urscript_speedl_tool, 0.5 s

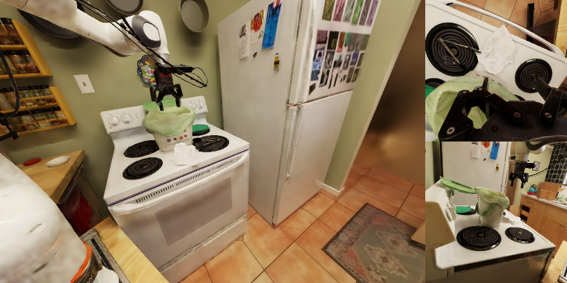R -208 118 651, 2 100 -4, -64 -2 -77, 88. Camera 392, -4 43 90, 100 9 0

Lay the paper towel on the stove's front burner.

speedl(in_tool([0.062, 0.042, 0.219, 0.01, 0.00, -0.63]), a=5)
rq_move(92)
